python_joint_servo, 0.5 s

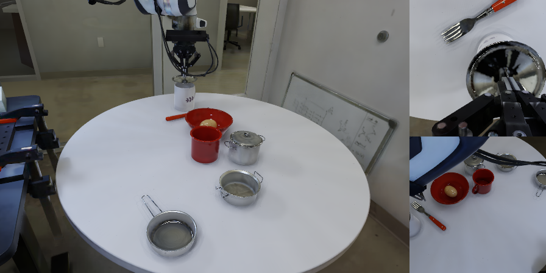R joints -9 71 51 -74 -59 121 -18, 675 310 139, 4 1 -100, -93 37 -3, 2. Camera 327 -626 450, 38 77 -51, 91 -40 6
arm.servo_j([-0.158, 1.243, 0.884, -1.285, -1.025, 2.105, -0.310])
arm.gripper.move(0.002)

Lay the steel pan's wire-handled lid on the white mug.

arm.servo_j([-0.138, 1.291, 0.878, -1.223, -1.008, 2.072, -0.351])
arm.gripper.move(0.000)
